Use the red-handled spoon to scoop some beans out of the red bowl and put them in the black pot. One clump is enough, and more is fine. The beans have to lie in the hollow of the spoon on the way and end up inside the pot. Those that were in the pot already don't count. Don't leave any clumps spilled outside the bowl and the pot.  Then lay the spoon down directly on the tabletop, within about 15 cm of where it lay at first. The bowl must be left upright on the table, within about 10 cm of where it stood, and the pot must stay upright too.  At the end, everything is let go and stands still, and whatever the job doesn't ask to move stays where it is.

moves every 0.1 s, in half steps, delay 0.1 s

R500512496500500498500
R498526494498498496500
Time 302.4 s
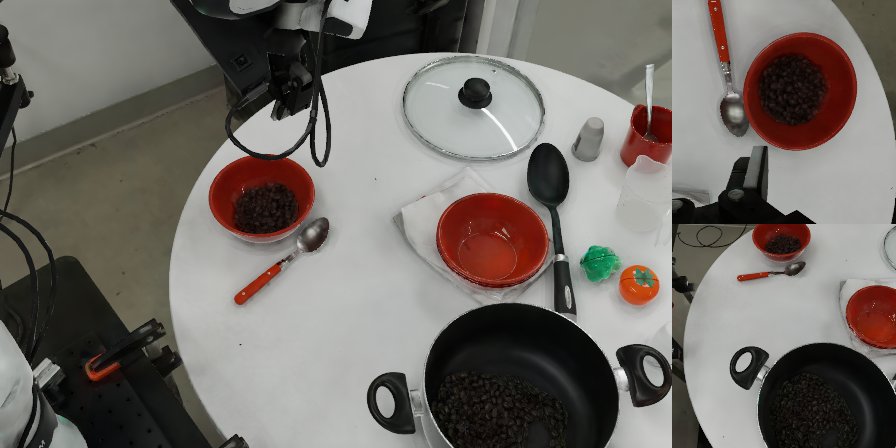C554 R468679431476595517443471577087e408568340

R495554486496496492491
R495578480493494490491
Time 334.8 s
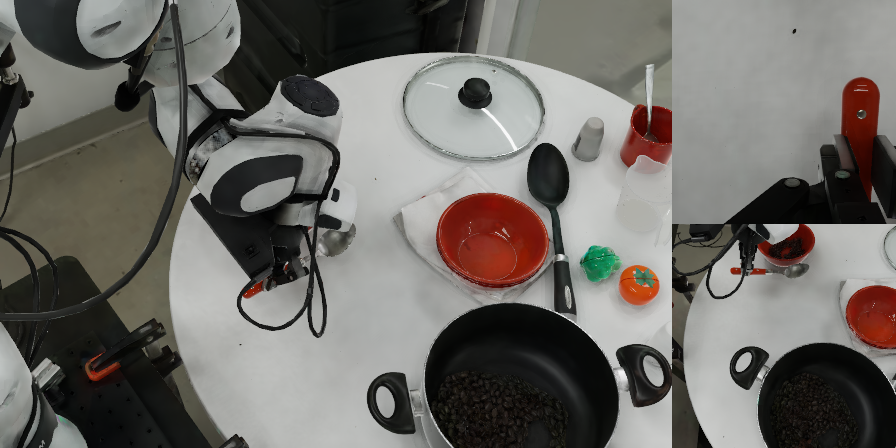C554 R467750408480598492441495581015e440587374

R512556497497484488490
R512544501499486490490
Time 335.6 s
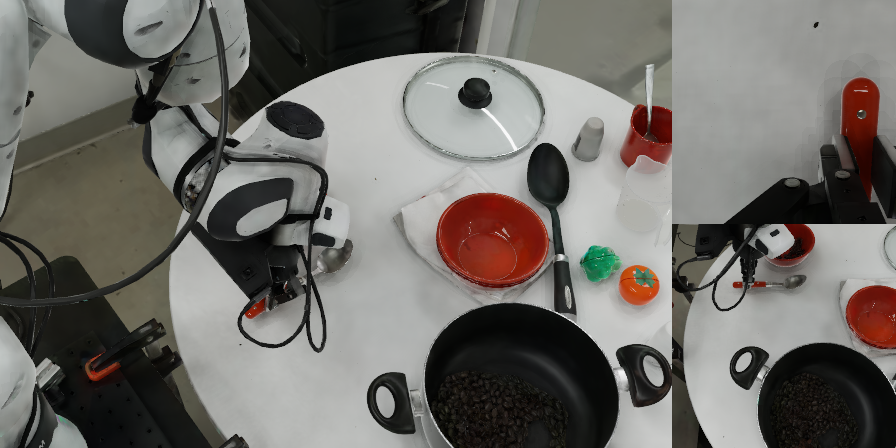C554 R467761407485598489438499579015e443594381

R510522505502490494490
R510518507502490496490
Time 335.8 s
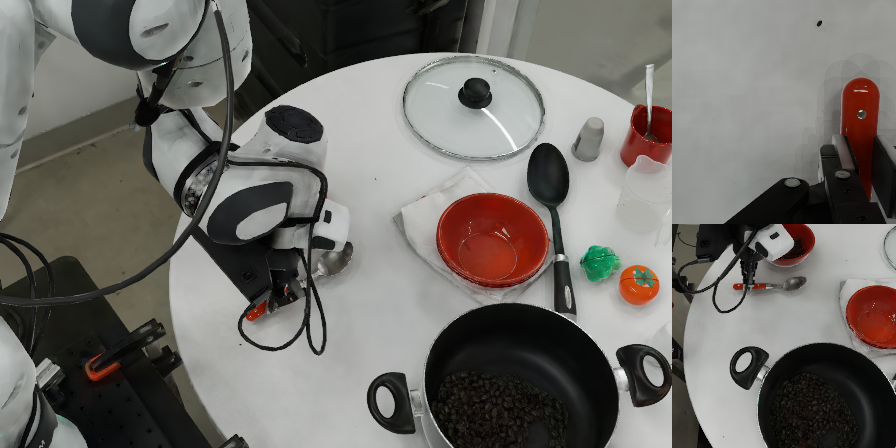C554 R468763407485598489438499579015e444595382

R510512507502490496490
R510508507502490496490
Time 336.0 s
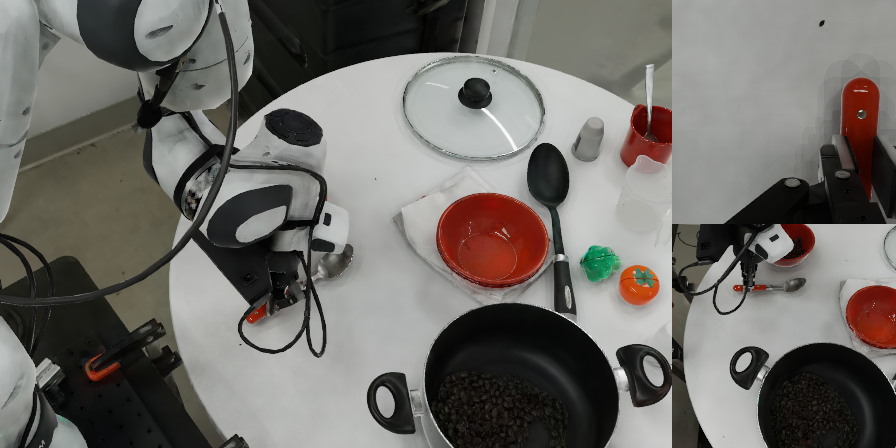C554 R468764407485598489438499579015e445596383

R510506507502490496490
R510504507502490496490
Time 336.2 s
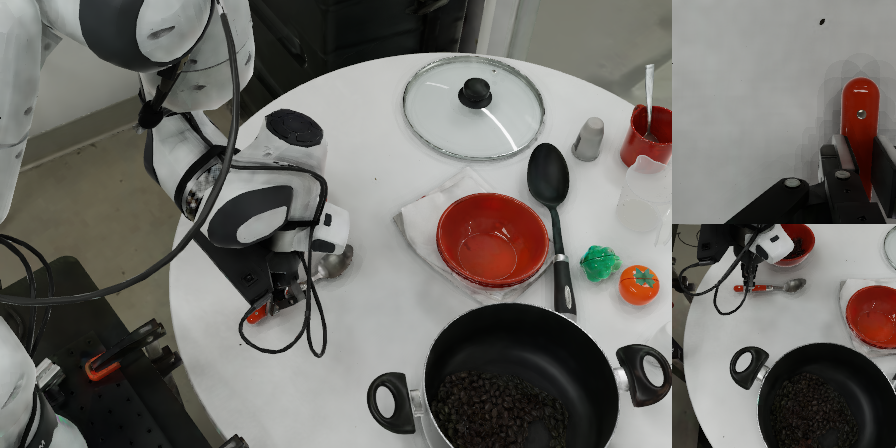C554 R468764407485598489438499579015e445596383

R510504507502490496490
R508504506502492496490
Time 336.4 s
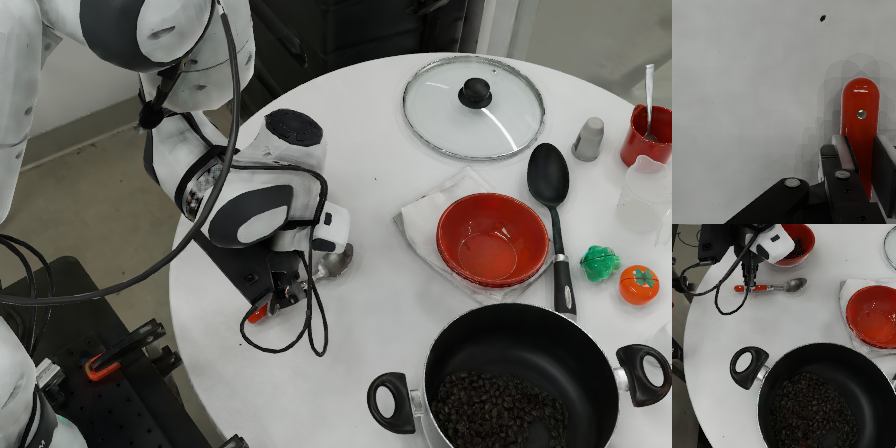C554 R468764407486598489437499578015e445597383

R504504502500494498490
hold
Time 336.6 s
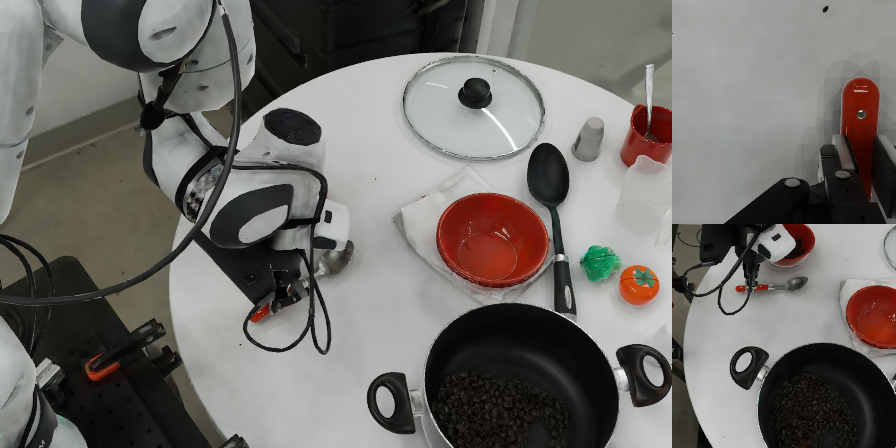C554 R469764408487599490435500576015e445597383

hold
hold
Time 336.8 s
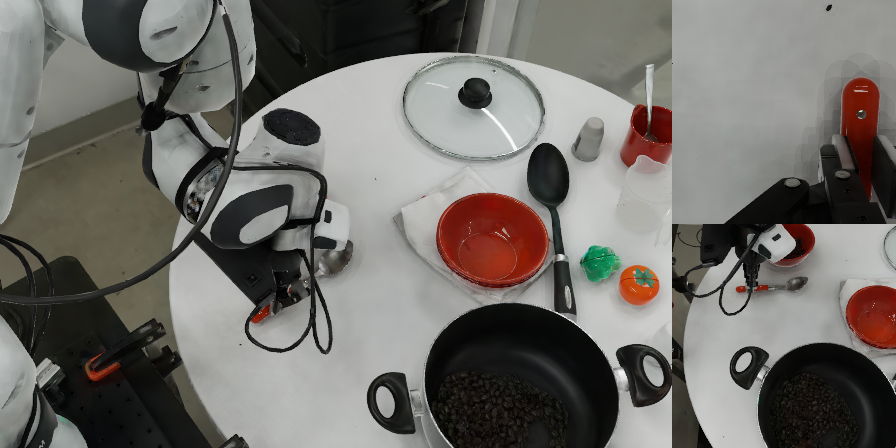C554 R469765408487599489435500576015e445597384

hold
hold
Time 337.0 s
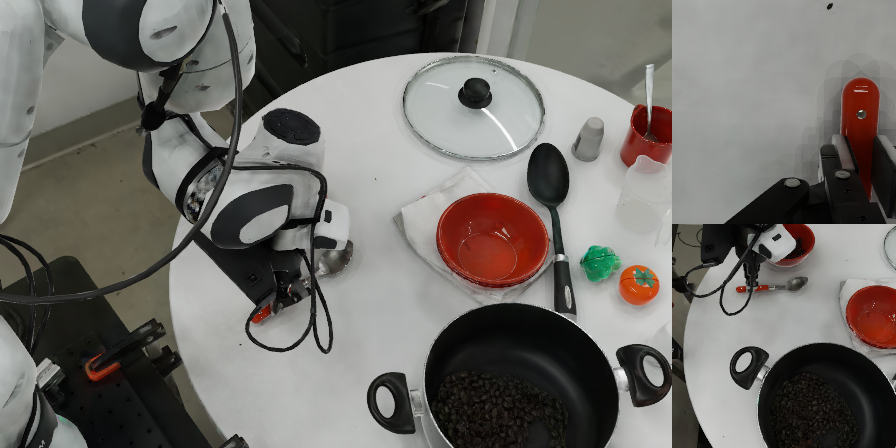C554 R469765408488599489435500576015e445597384

hold
R500498500500500500516
R500498500500500500516
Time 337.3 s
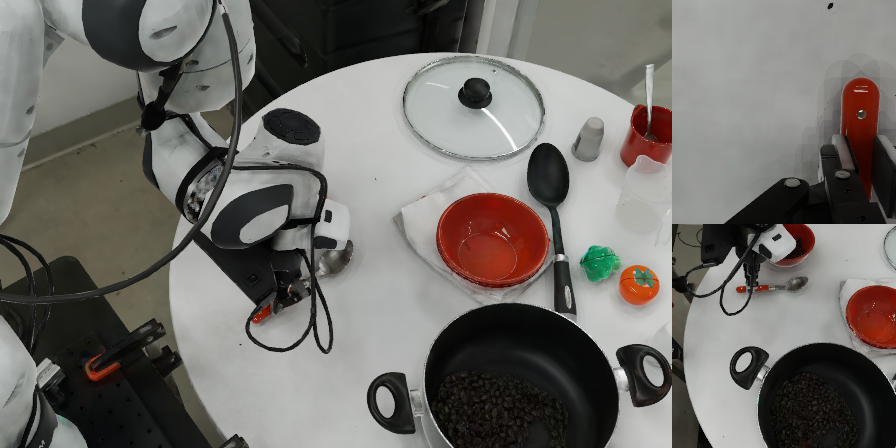C554 R469765408488599489435500576015e445597384

R500498500500500500516
R500498500500500500508
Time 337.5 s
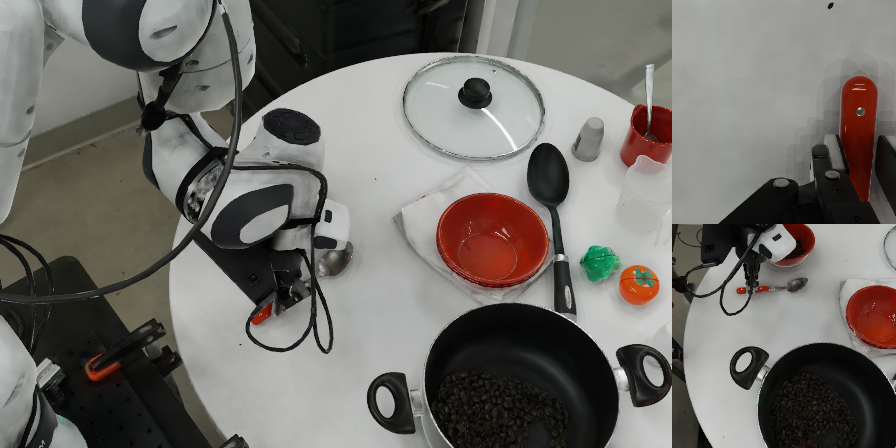C554 R469765408488599489435500576031e445597384

R500490500
R502482502
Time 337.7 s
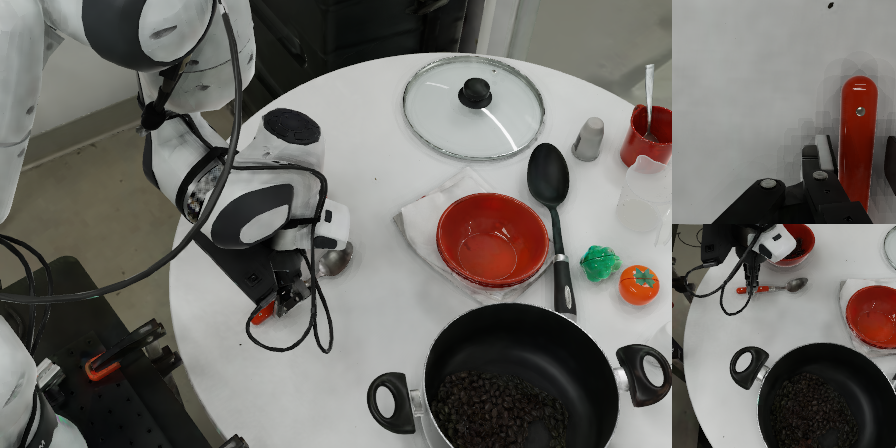C554 R469765408488599489435500576031e445597384

R502458504
R504434504
R500400502500500502512
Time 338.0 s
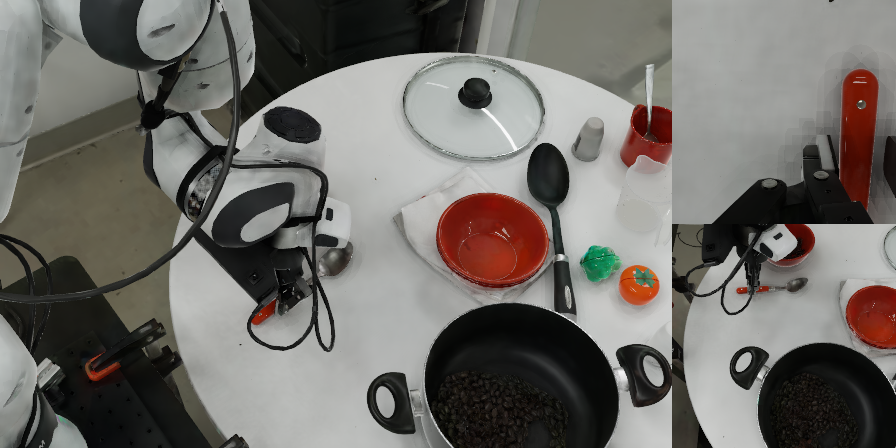C554 R470764409488599489434500576030e444596383

R496372498498500502512
R489356491498502502520
